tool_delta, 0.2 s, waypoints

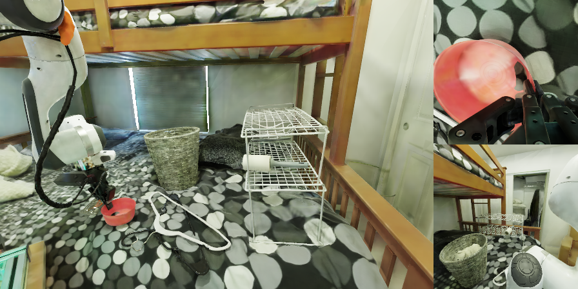R -413 455 698, 21 98 2, -89 19 42, 4. Camera 511, 0 30 95, 100 1 0

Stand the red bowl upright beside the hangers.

R507503499499499500530
